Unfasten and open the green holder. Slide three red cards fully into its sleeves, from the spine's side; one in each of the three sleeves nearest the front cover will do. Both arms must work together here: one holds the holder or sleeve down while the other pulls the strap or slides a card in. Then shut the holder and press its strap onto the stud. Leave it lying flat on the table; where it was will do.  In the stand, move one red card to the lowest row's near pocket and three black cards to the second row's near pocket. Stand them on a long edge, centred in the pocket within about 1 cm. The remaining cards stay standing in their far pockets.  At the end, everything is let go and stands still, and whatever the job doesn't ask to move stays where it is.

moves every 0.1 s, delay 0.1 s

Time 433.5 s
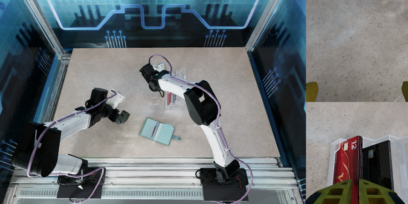C559 R520718418540568562586449500006 L457716375541576551578500438093

R499494504
R498495503
R498496503
R498497503
R498497503
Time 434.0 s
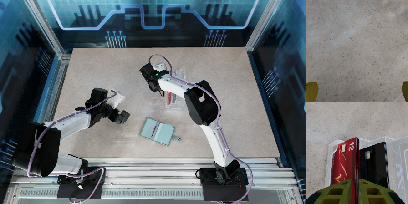C559 R520717418541566562586449498006 L457716375541576551578500438093

R498498501
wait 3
R501503500
R502504500
R502505500
R502506499
R502506499
R502506499
R502506499
R502506499
R501506499
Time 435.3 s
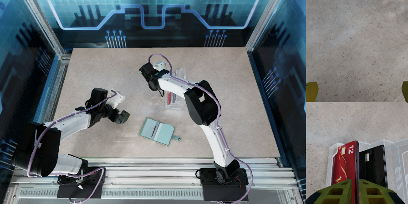C559 R520716419541566563586449498006 L457716375541576551578500438093

R501505500
R500503501
R500502501
hold
hold
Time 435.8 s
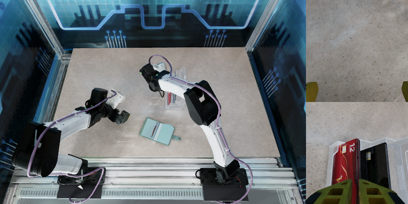C559 R520717419541566563586449498006 L457716375541576551578500438093

R502502500
R503501500
R502504499
R501505500
R500504499
R500504499
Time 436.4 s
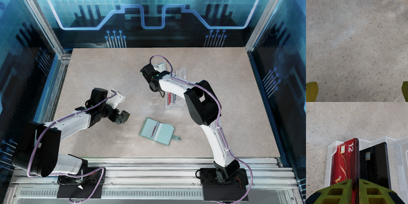C559 R521718419541566563586450497006 L457716375541576551578500438093

R500504499
R500504499
R500504499
R500504499
R500504499
R500504499
R500504499
R500504499
R500504499
R500503499
R500503499
R500503499
R500503499
R500503499
R500503499
R500503499
R500503499
R500503499
R500503499
R500503499
R500503499
R500503499
R500503499
R500503499
R500503499
R501503499
R501503499
R501503499499500500493
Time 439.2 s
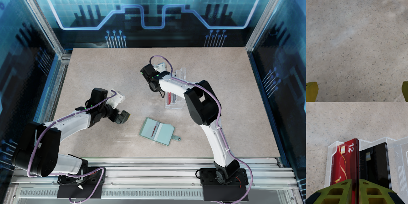C559 R521718419541566564586449497006 L457716375541576551578500438093

R501503499499500500493
R501504499
R501504499
R501504499
R501504499
R501504499
R501504499
R501504499
R501504499
R501504499
R501504498
R501500499
R501497500
R501492500
R502487500
R501482501
R501476501
R502470500
R502464500
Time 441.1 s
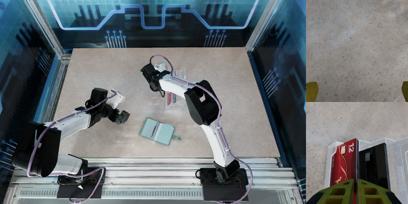C559 R521717419540567563586450498002 L457716375541576551578500438093

R501457501
R501451502503500500498
R500453504505500501498
R500456504506501501498
R500460505506501502498
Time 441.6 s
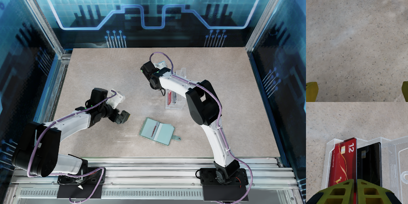C559 R521715418541569560585448501002 L457716375541576551578500438093

R499461506507501502498
R499462507507501502498
R499462507507501502498
R499466506507501502498
R500476504506501501498
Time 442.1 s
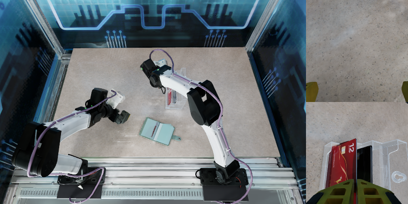C559 R521710418540569561586449500002 L457716375541576551578500438093

R501488502504501500499
hold
R501504500
R500505500
R500505500
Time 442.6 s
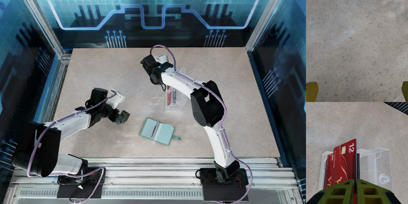C559 R521704419540566563587450497002 L457716375541576551578500438093

R499505500
R499506500
R499506500
R499506500
R499505500
R500505500
R500505500
R500505500
R499505500
R499505500
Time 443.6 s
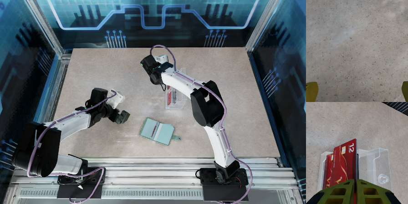C559 R521704419540566563586450497001 L457716375541576551578500438093

R500505500
R500505500
R500505500
R499505500
R500504500
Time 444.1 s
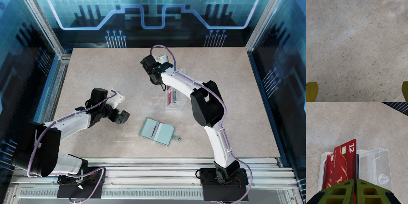C559 R521704419540566564586450497001 L457716375541576551578500438093

R500503499
hold
hold
hold
hold
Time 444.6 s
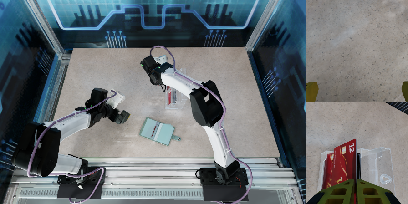C559 R521705419541566563586449497001 L457716375541576551578500438093

hold
R492496499
R483492497
R476495493500494506499
R471497488498488510499
R469503482497481517499
R464496482497475524499
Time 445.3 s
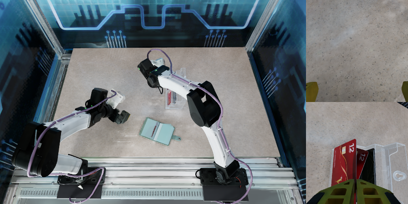C559 R517711416537569562588452502001 L457716375541576551578500438093

R455484486500472531499
R446478492502470535499
R442480495499468534499
R441485494495467532499
R442486494492466531499
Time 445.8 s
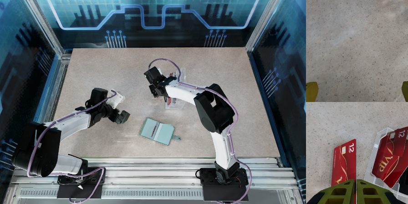C559 R506718407497580559593480532001 L457716375541576551578500438093

R443487491491466530499
R443491487490465529499
R441496484489464528499
R446501486489467525499
R452499489491471524499
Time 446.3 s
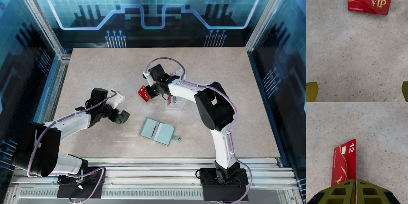C559 R490721403457582538579513560001 L457716375541576551578500438093

R465495494496479519499
R474496496498485515500
R481492499501489511500
R484489501502491509500
R487487502502493508500
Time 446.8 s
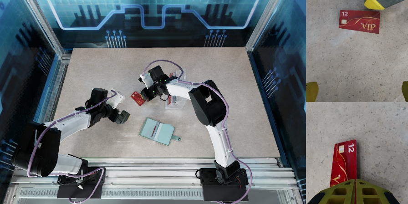C559 R483726401442578524566528570000 L457716375541576551578500438093

R488486503503494507500
R489486503503494507500
R500500500500500500500
R500500500500500500500
hold
